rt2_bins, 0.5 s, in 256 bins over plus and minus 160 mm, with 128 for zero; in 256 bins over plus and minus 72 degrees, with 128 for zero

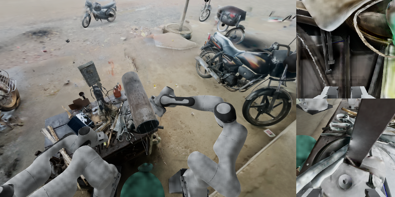R 492 14 107, -42 53 -74, 77 63 1, 45. L 202 448 24, -2 1 -100, 47 -88 -2, 13. Camera -109 10 1072, 62 3 -78, 5 -100 0

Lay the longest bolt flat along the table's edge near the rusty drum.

0 137 117 151 128 128 129 103 128 128 124 128 128 128 211
